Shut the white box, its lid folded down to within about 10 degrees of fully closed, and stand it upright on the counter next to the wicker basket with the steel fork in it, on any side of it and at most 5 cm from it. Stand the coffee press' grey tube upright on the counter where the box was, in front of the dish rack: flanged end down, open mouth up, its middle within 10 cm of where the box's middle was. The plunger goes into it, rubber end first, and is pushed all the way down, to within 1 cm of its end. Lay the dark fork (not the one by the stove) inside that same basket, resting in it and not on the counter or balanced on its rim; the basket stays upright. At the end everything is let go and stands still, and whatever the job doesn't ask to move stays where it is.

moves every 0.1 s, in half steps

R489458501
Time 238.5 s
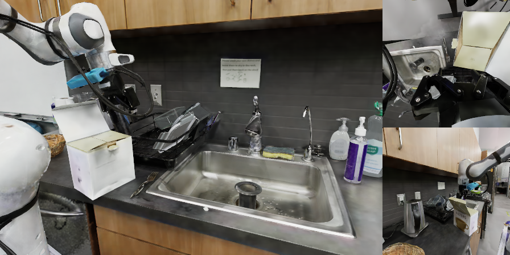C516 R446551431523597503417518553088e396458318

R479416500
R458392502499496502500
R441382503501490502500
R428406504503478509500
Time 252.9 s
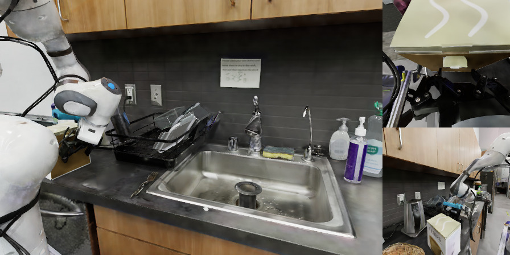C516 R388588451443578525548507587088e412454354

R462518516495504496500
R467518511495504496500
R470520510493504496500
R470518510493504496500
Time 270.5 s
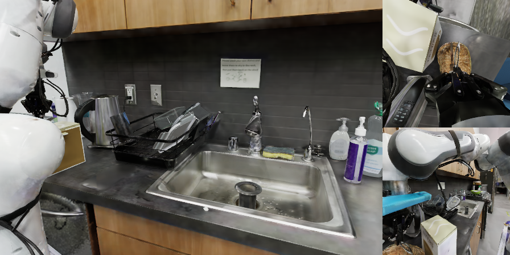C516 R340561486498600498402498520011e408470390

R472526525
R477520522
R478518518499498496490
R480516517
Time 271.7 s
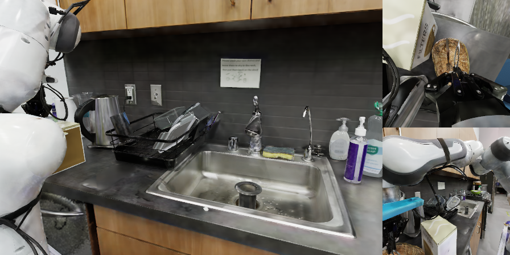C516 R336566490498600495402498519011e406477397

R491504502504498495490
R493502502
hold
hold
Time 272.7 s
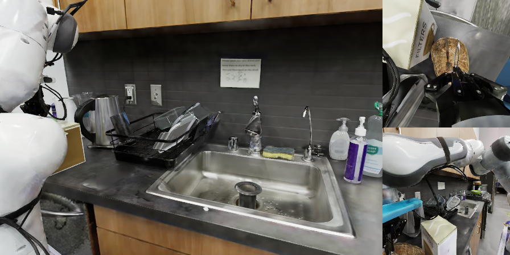C516 R335567491500600497402500519011e404478398

R497560497482500505490
R494564498482500505490
R489578501477500508490
R485584502474498509490
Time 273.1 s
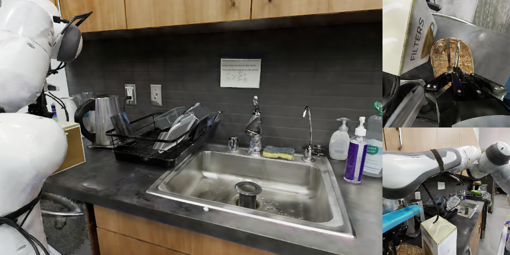C516 R336575490500599490402502520011e404482401

R483566501477496508490
R482556503483496509490
R482544503489496507490
R485538502494496507490
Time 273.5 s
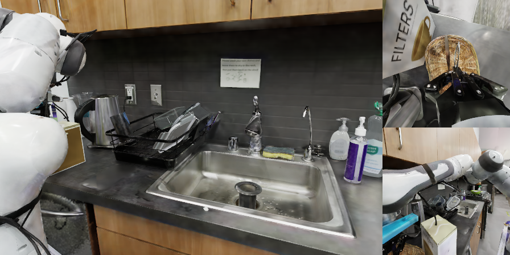C516 R335587490498598480402503521011e403491408

R487536500496496507490
R489522501498494506490
R491512503500496506490
R489502507502496507516
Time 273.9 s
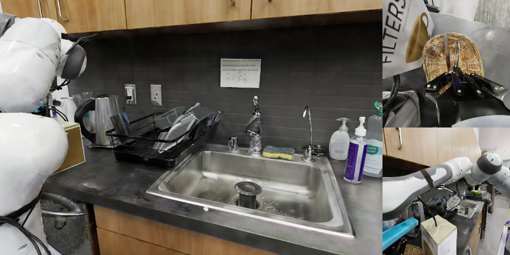C516 R335590489499598478402503520011e402493409

R489498507502496507516
R489498507502496507516
R490498505502496507506
R493498504502496507500
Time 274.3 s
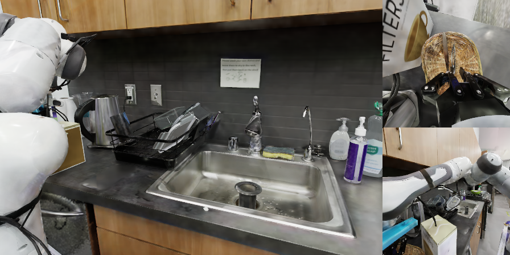C516 R334590490497598479402502520027e402493409

R495498503
hold
hold
R503498497
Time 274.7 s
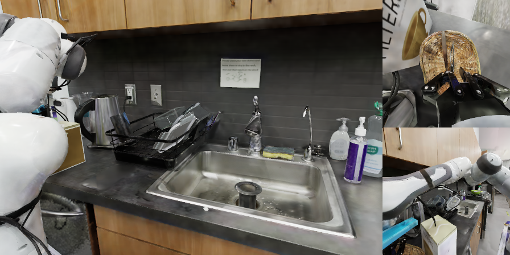C516 R333590491495598479402499518026e402493409

R503498497
R503498497
R503476497
R503454497
R504422495509502497500
R505398491517502492500
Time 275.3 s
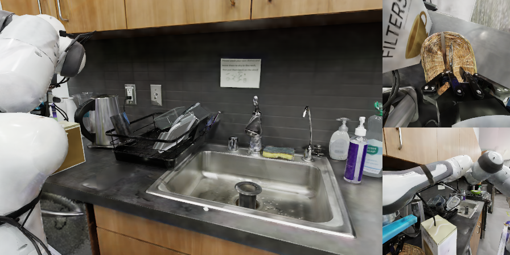C516 R332585492495598482402498519026e402490407

R510376480526504491500
R513366469533506489500
R525364457533512487500
R539368447531514486500
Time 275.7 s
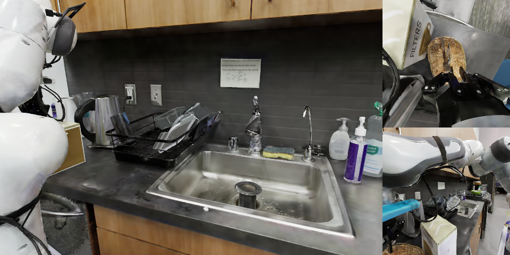C516 R332565491497600497402498519026e403477397

R539412453522512490500
R532456462512510493500
R523494473505508497500
R511512483501506498500
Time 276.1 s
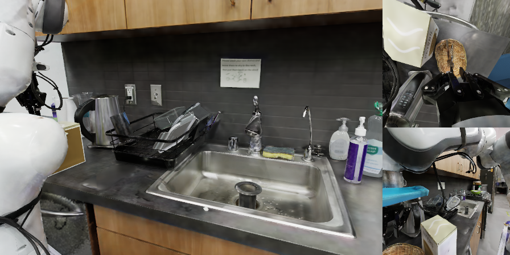C516 R336555487501600505402500521026e404468387

R506516487500506500500
R501510490
R500504492
R499498496
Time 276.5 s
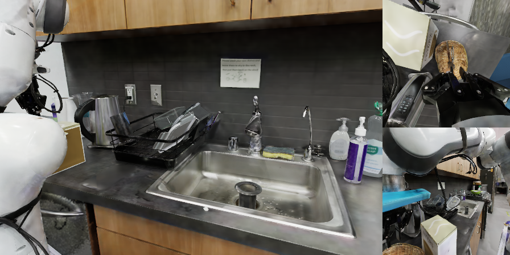C516 R336557486500600504403499523026e405468387

R501496498
R502496501
R503498503
R503500503
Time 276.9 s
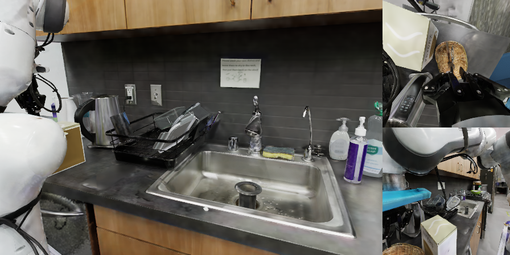C516 R336556486500600505403499524026e405468386

hold
hold
hold
hold
R526486497
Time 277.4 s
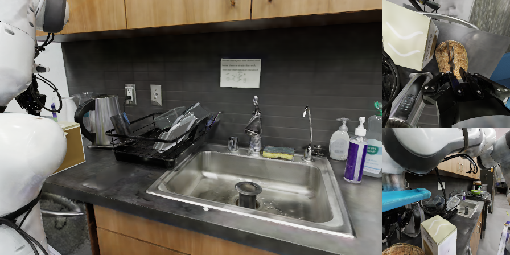C516 R336556486501600505403500523026e405468386

R550472492
R573458486
R585452479
R590452472
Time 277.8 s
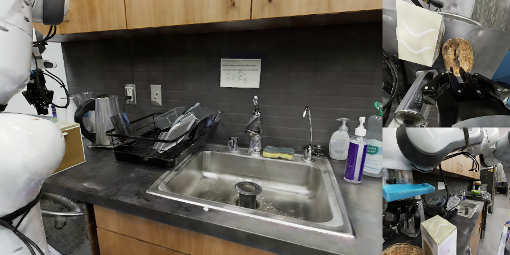C516 R345552486502600506403500526026e407465382

R591454468498494501500
R569466470496494501500
R571472471497494495510
R575476472499496489510
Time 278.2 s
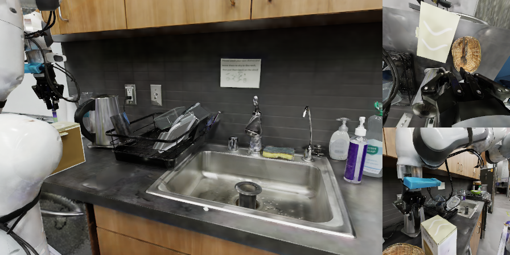C516 R358546484504600507404502526032e410460374

R577478473500496487508
R589478474501496484512
R599480477501496482512
R604482479502498480512
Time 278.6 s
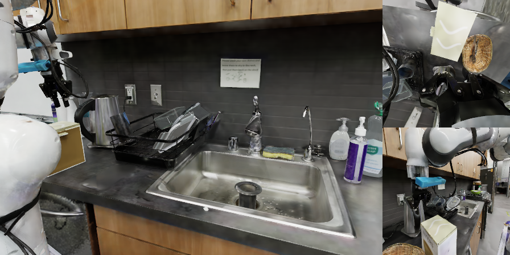C516 R369544483510599509404507527043e410458368

R606482481502498478517
R606482481502498478512
R606482481502496478509
R606482481502496478512
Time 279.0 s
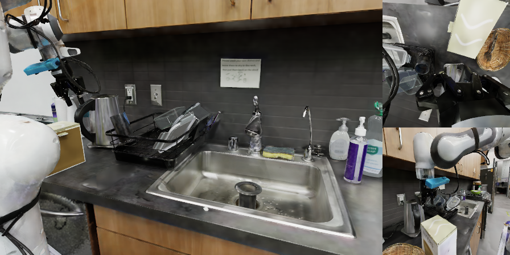C516 R386543481522597511406518530061e410456362

R605484483502496478512
R605484485504496478510
R602484486504496478517
R597484489504496480516
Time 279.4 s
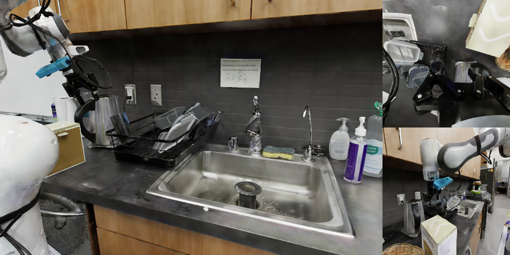C516 R401541479534593512410528532080e409455357

R588486491505496483513
R564488494504496487500
R551498496503494490500
R540506499500494494500
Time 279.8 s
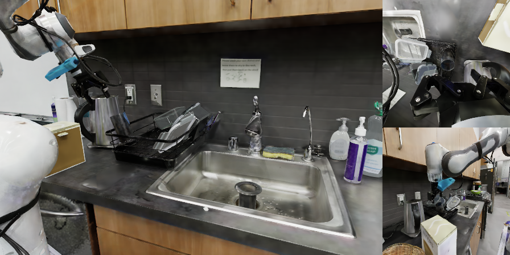C516 R411541478540590514412534534088e409454354

R537510503499494496500
R532512505501494498500
R527508506501494498500
R523506507
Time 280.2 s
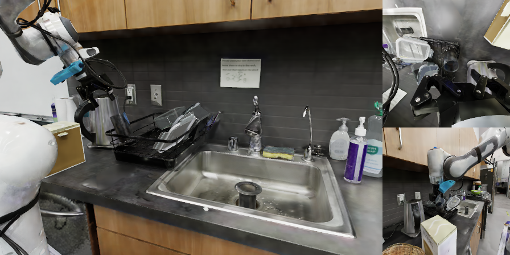C516 R416544478542590514413535534088e409454354

R521504506
R519504506501494498500
R519504506
R517502507
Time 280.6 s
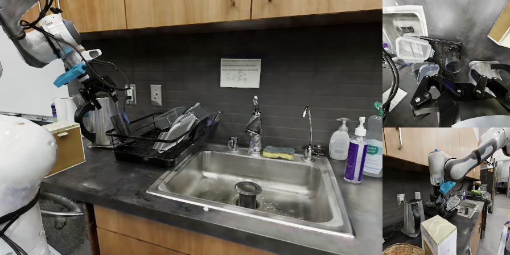C516 R418545478543589515413536534088e410454354

R511498505
R507494506
R505494506
R502492507
R502492507
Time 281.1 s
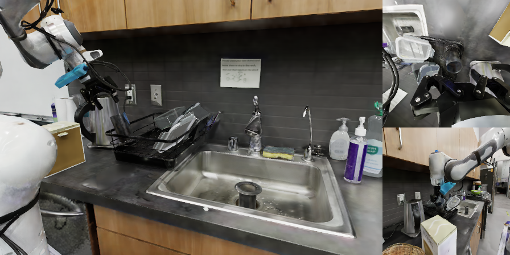C516 R419546478543589515413536534088e410454354

R503494505
R501494504
R499496502
hold
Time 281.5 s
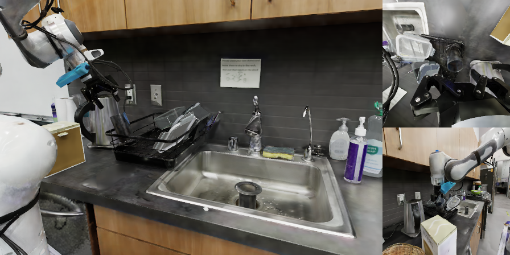C516 R420545478543589516413537532088e410454353

R496500501
R496500501
R496500501
hold
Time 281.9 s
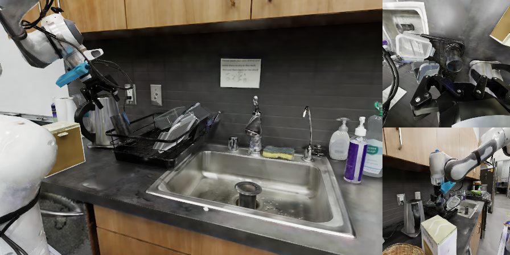C516 R420545478543589516412537532088e410454354

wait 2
R508526502
R517552505
R523568507
R529576509
R530574511
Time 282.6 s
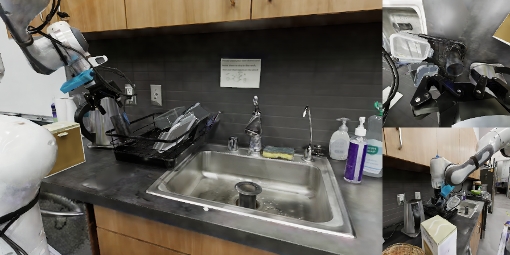C516 R422552479542589515412536530088e411454356

R530570511
R522550509502506499500
R513532506502506499500
R507518504502504499460
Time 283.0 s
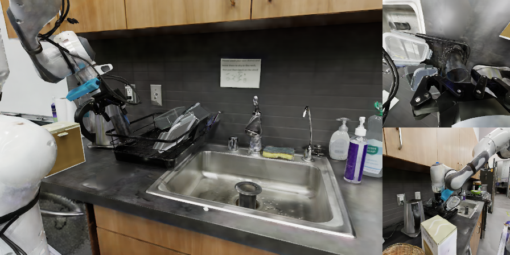C516 R425558480542590514412536530087e413455360

R503508505503504497460
R503506505505504497460
R503506505505504497460
R501508502502504499460
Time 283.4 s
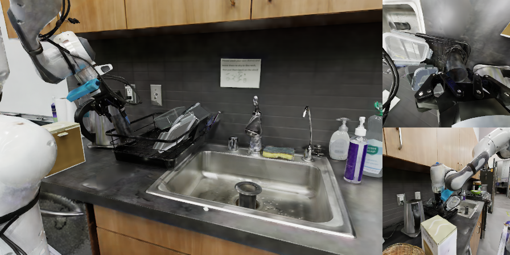C516 R426558480543589515412537531064e413455360

R500508500501502498460
R500508500500502500460
R501508498
R502508499
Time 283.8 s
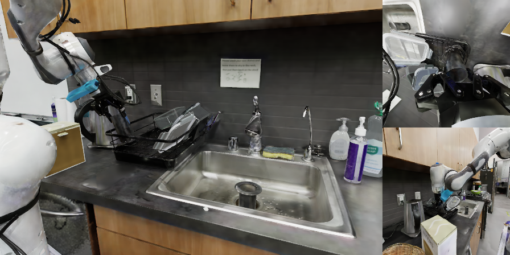C516 R425558480543589516413537532064e413455360

R502508499
R501508498
R505486497
R510464495
R512442493
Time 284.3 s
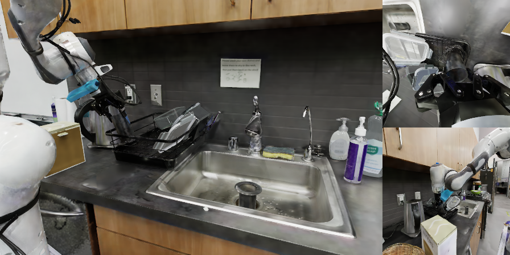C516 R426558481543589516413536533064e413455360

R515422490
R512394487
R507374483
R502362480
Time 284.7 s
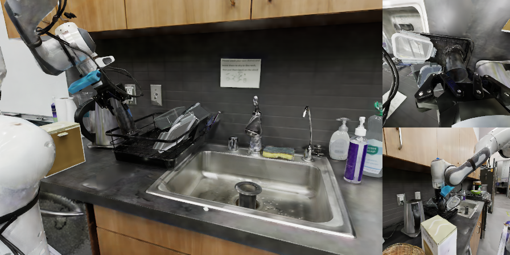C516 R428549480543589515413536535064e412454357

R500358477498494499490
R498390479498494499490
R497424482498494499490
R496454486498494501490
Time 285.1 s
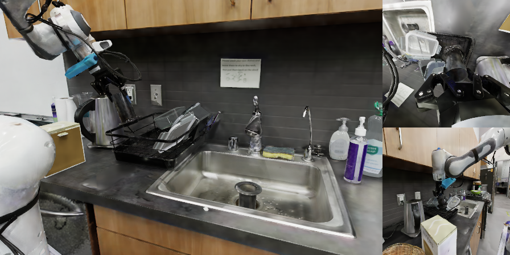C516 R429537479544588516414537535064e410453351

R495468488495494503490
R495472488495496503490
R495470490496496501490
R494470492
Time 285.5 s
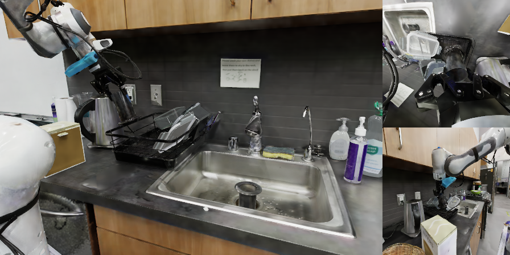C516 R429536478543589515413537534064e410453351

R493476494
R495486496
R497496497
hold
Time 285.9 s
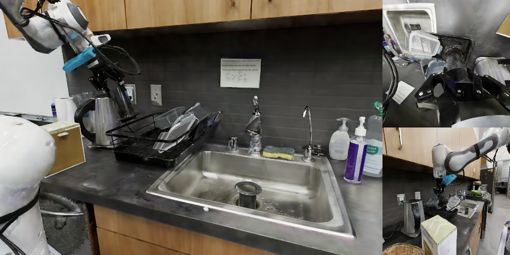C516 R428533477543589515413537532064e409453349

R502506501
R502506501
R501506502
R499506502
R499506502
R499504502
R499504502
hold
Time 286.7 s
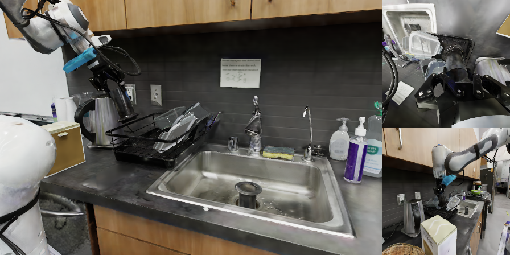C516 R428533477543589515413537532064e409453349

hold
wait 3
R499500483507514504490
R501502463510530507490
R500502444516544511490
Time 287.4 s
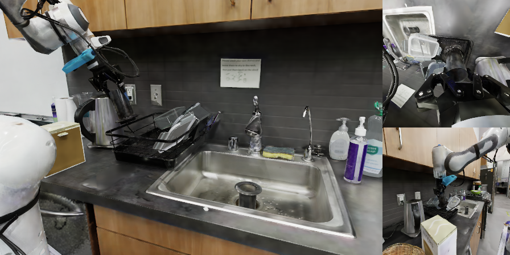C516 R428534476542590514414534538064e409453349

R502500430517552511490
R503496420517556511490
R507496414518556510490
R507496412518558510490
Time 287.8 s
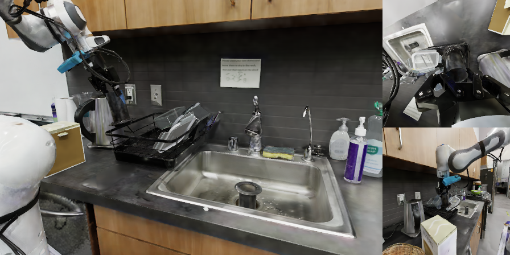C516 R427535468539591511425525561064e407453342

R507498412518558510490
R507500412518558510490
R509500415518558510490
R509502415517558511490
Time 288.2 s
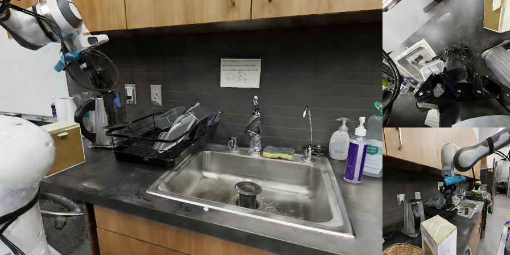C516 R427535458536593508442516580064e403454334

R508502417517558511490
R509506419517558511490
R508508423516560509490
R507516421516556509490
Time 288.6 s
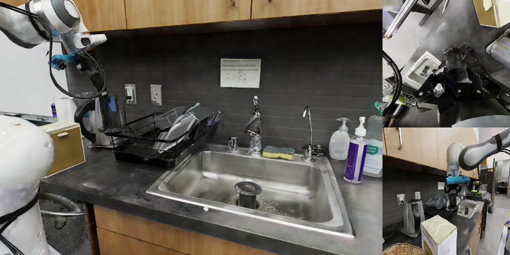C516 R427536449532595506464506593064e399455326

R506522416514552508490
R507540412511538505490
R509554413508524502490
R509566413506514500490
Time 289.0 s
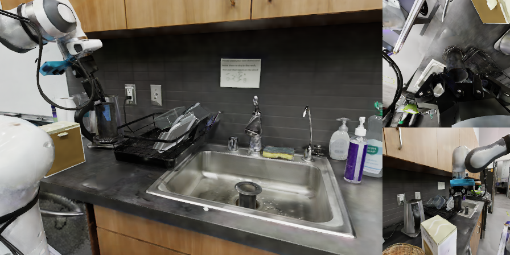C516 R427542438530595503479503598064e396458318

R507552435506510500490
R503560447506508500490
R502568457508506500490
R503574463508506500490
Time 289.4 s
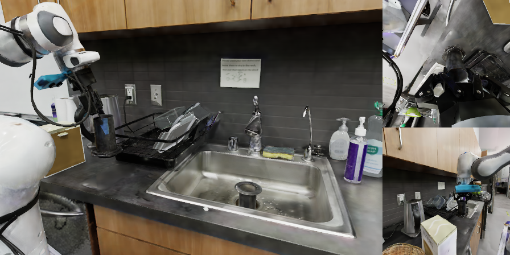C516 R428551431530595504480503598064e394460312

R502586473506506500490
R501592482506506500490
R501580490504506499490
R499570496504506499490
